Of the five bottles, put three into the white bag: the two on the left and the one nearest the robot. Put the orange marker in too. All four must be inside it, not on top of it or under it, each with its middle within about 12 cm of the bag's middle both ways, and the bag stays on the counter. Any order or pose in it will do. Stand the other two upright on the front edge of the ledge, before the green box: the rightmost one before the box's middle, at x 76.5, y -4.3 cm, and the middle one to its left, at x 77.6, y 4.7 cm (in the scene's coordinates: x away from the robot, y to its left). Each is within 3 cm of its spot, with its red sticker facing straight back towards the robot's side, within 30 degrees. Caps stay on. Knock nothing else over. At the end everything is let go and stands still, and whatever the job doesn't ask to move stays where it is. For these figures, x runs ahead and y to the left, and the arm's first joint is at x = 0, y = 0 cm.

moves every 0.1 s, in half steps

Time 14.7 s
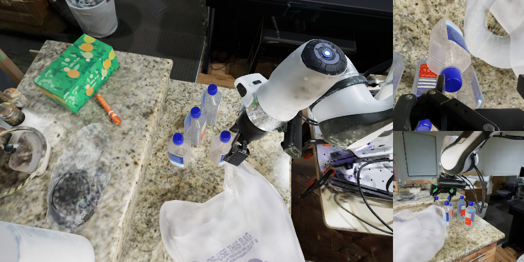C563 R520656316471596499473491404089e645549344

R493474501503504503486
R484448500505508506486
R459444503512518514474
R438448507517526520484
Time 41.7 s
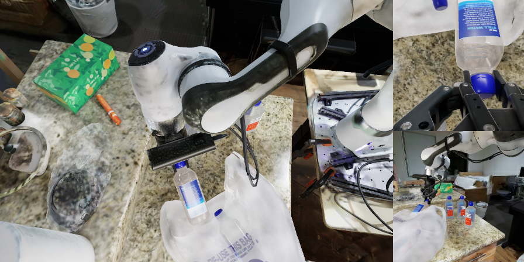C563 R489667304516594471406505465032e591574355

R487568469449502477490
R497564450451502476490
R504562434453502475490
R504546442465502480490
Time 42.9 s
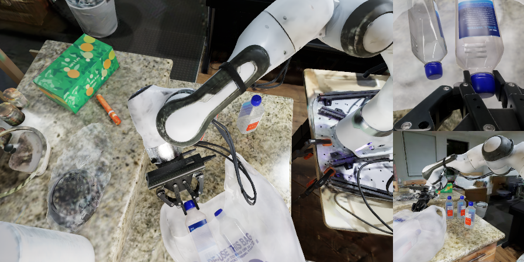C563 R497683277536567435408512462032e578593360

R523550465495506494490
R522552479497506497490
R524552488497508497490
R525548492500506497490
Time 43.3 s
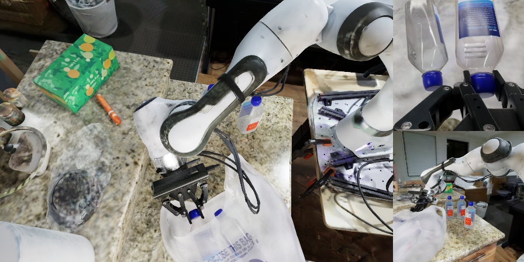C563 R500688273537565433408513462032e577595360

R520542496500506497490
R516536497502506499490
R512534498500506500490
R509534498500506500490
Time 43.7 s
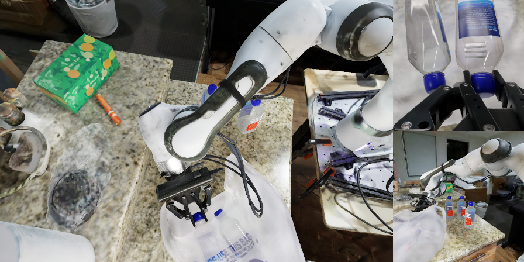C563 R503691272537564433408514462032e577595360

R509534498
R509534498
R506530498
R504526499
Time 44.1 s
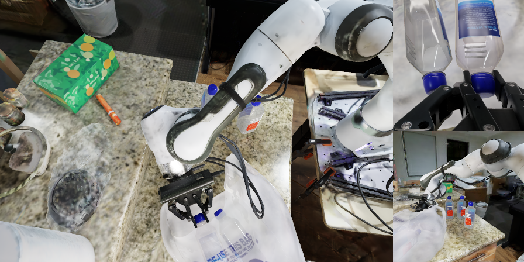C563 R504694271537564433408514462032e577596360

R501522502
R501518502
R500518503
R501518502
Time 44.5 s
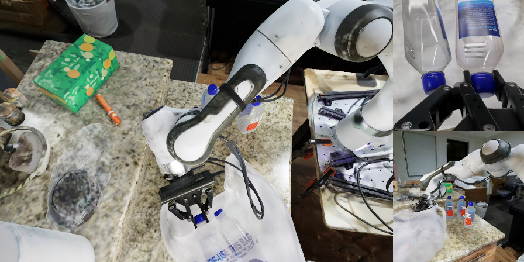C563 R504694271537564432408513463032e577596360

R501516502
R503510503
R500504503
hold
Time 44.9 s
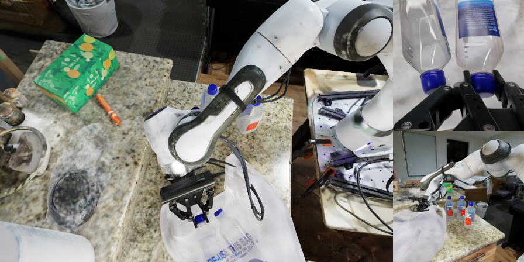C563 R504696271536564432408514464032e577596360

hold
hold
hold
R500502500503500500514
R500502500503500500513
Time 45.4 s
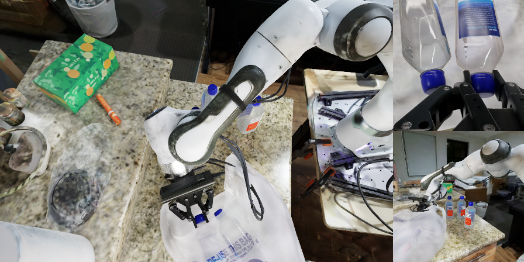C563 R504696271535564432407513465035e577596361

R500500500503500500513
R501500502503500500506
hold
hold
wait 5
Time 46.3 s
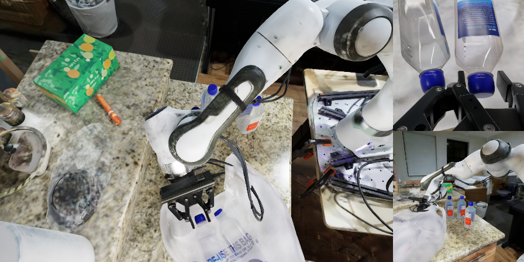C563 R504696271535564432407513465045e577596361

R493470511506498500500
R485440520507498502500
R478398524516496507500
R478368526525492508500
